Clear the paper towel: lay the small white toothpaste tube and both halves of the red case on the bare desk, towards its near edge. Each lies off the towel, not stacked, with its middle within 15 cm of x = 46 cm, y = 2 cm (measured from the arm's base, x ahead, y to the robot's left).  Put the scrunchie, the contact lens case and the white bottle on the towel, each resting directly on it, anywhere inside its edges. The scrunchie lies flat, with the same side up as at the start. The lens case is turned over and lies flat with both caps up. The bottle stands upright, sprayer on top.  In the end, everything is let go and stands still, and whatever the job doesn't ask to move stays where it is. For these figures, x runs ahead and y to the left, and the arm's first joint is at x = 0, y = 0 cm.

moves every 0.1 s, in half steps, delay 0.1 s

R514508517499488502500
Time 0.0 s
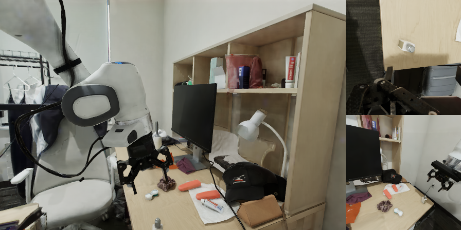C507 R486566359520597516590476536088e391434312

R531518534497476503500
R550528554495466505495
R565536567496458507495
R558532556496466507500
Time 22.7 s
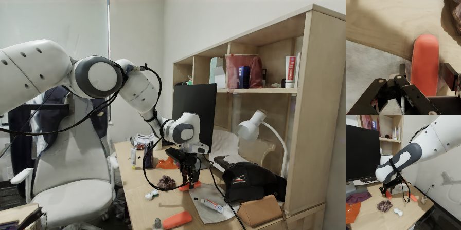C507 R521609437499600499452501588057e442489367

R506506507
R503502503
hold
R500496500
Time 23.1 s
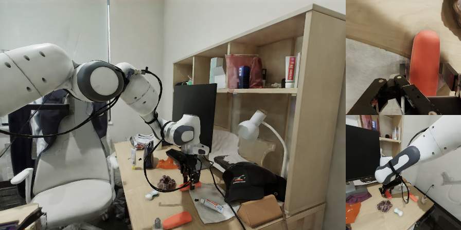C507 R522611438500600500452500588057e442491367

R498496499
R497498497
R497498497
R497498497
R497498497
R497498497
R497498497
R497498497
R497498497
R497498497
R497498497
R497498497
R497498497
R497498497500500502460
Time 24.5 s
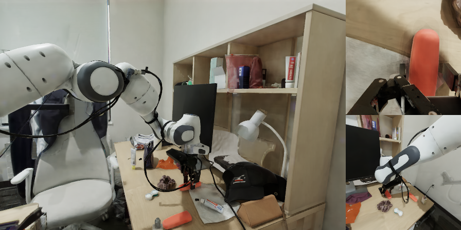C507 R522610439500600500452500588057e442491367

R497500497500500502460
R497498497500500502460
R497498497500500502460
R497498497500500502462
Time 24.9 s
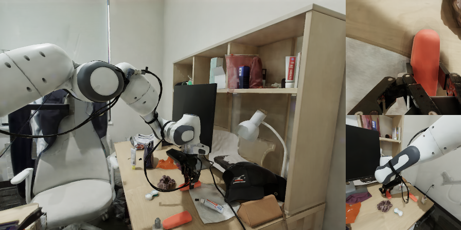C507 R522611439500600500452500588039e442491367

R497498497500500502462
R497484497500500502462
R498472499
R498452500
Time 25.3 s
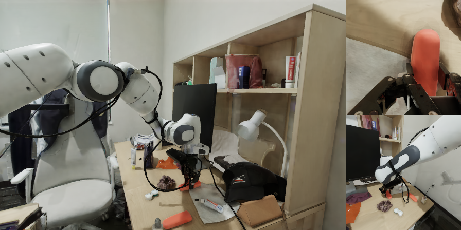C507 R522610438500600499453500588039e442491367

R499436502
R497450503
R496468501
R496490499
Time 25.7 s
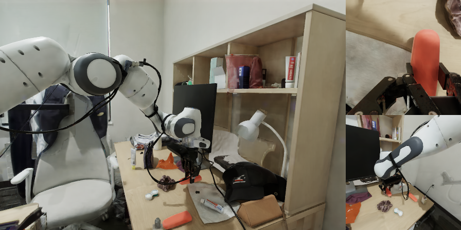C507 R522602438500600499453500588039e441487366

R496502501
R498506500
R499504504
R501502504
